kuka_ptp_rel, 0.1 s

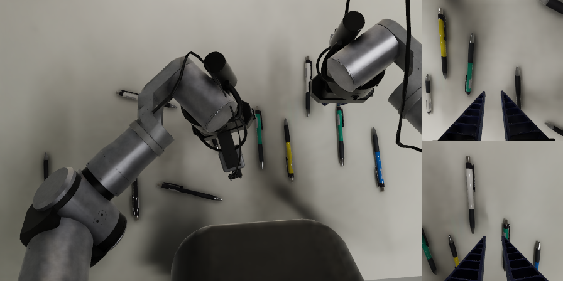R joints -55 -48 52 -73 -65 78 -53, 424 -266 56, 7 -1 -100, -7 -100 0, 27. L joints -55 11 -41 -69 48 83 -150, 379 -45 59, -6 -24 -97, -17 96 -23, 26. Camera 130 16 1138, 21 -2 -98, -8 -100 0

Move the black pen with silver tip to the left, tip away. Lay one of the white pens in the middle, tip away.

R: PTP_REL {A1 -1.39, A2 1.95, A3 0.22, A4 3.21, A5 0.10, A6 -0.20, A7 -0.91}
R: GRIP(28.4)
L: PTP_REL {A1 -0.37, A2 0.12, A3 0.38, A4 1.11, A5 -0.10, A6 0.65, A7 0.24}
L: GRIP(27.6)
